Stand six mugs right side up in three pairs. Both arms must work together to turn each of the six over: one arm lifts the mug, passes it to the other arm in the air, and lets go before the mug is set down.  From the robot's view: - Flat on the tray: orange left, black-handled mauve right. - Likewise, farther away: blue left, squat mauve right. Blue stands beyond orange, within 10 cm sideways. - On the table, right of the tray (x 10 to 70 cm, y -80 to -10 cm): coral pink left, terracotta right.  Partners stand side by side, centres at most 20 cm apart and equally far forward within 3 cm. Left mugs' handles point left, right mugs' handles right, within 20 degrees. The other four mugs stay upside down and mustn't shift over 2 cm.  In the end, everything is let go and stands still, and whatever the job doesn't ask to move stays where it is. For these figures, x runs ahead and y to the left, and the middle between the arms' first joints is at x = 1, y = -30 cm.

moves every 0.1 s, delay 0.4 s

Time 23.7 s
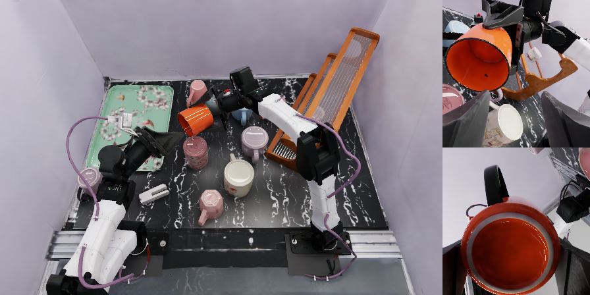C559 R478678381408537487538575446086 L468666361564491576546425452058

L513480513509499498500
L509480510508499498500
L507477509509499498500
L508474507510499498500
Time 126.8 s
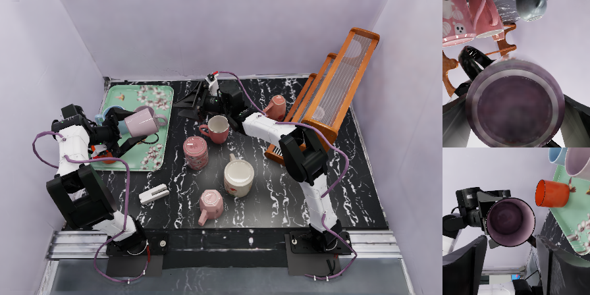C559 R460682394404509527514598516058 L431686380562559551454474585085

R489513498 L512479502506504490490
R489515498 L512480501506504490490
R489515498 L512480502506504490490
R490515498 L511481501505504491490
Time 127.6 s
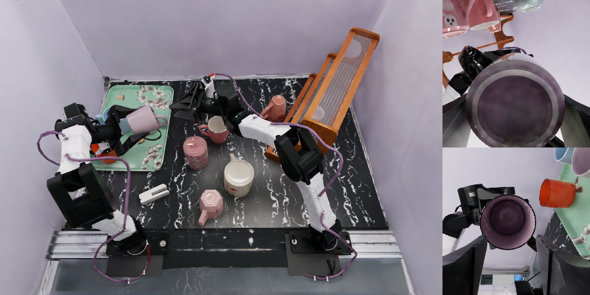C559 R456684393403507525511598516058 L433684382567554552454475585085

R501495501 L500495500
R501497501 L500497500
R502497501 L499498500
R502498501
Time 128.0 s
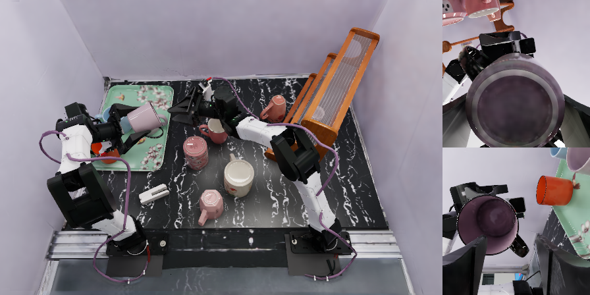C559 R455686393403507524511598515058 L435681382570549552454475585085

R501498500
R502498501
R502498501
R501498500
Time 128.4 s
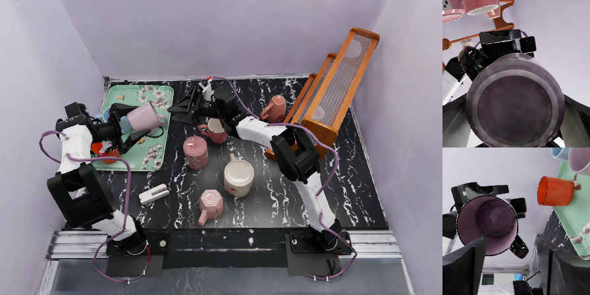C559 R455685393403506524510598515058 L435681382570548552454475585085

R501498500
R501498500
R501498500
R501498500
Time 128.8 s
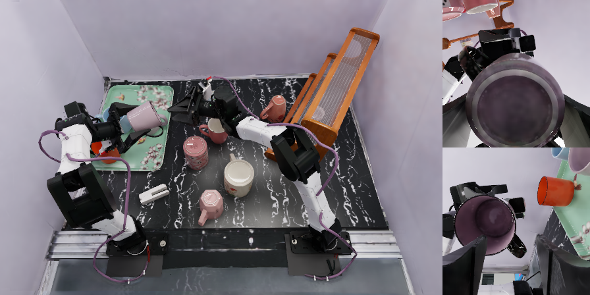C559 R455685393403506524510598515058 L435680382570548552454475585085

hold
R487499496
R477500493499499500500
R475500494
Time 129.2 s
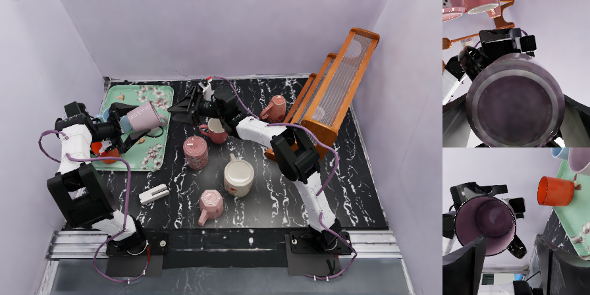C559 R455685393403506524510598515058 L435680382570548552454475585085

R471510492
R473527493495499498500
R475538497493500496500
R478539499493501495500
R483532500494501496500
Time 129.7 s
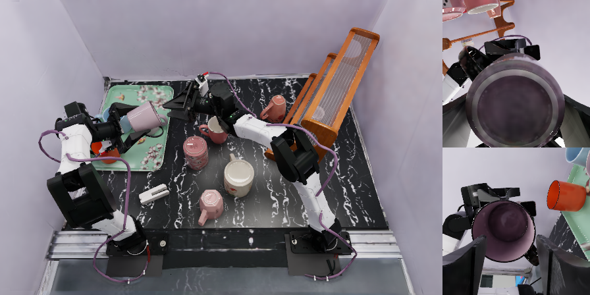C559 R450676391403500523505598521058 L435680382570548552454475585085

R485525499496501497500
R486522499497501498500
R486524499497501497500
R485528498496500497500
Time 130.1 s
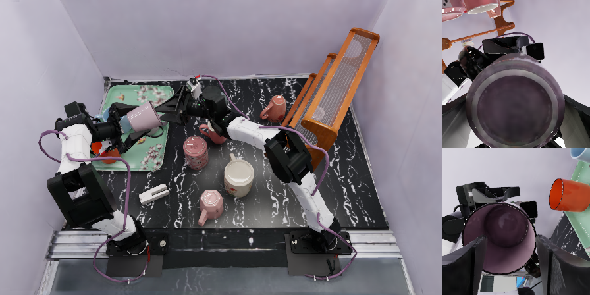C559 R445682390403503523507598517058 L435680382570548552454475585085

R484529497496500497500
R486528498496500497500
R489527499496500496500
R492525499496500497500
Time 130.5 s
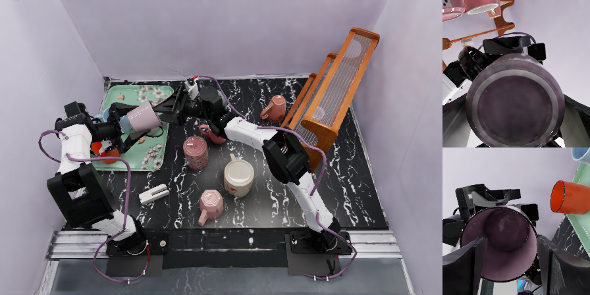C559 R443681390403502524506598518058 L435680382570548552454475585085

R493524500496500497500
R494524500496500497500
R494524500497500497500
R494523499497500497500
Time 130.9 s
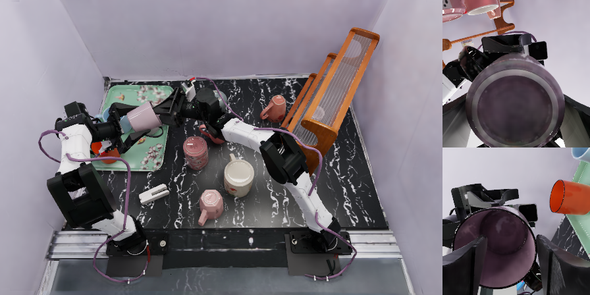C559 R441682389403502523506598518058 L435680382570549552454475585085

R495516499498500498500
R498506498
R500498499
R501494500
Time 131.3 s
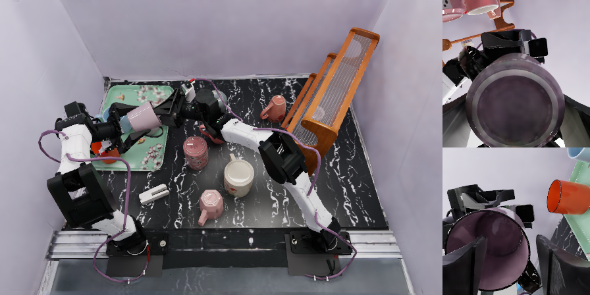C559 R440686390403504523508598516058 L435680382570549552454475585085

R502495501
R502495501
R502495501
R501495500
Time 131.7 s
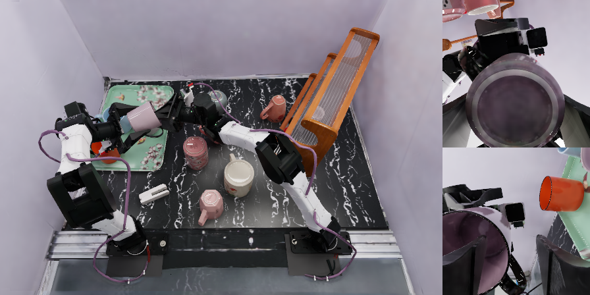C559 R439689389403506523510599514058 L435680382570549552454475585085

R501495500
R501495501
R501495501
R501495500
R501495500501500500460
R501496500500500500460
R501496500500500500460
R501496500500500500480
R501496500500500500486
R501498500 L501498500
R501498500 L501498500
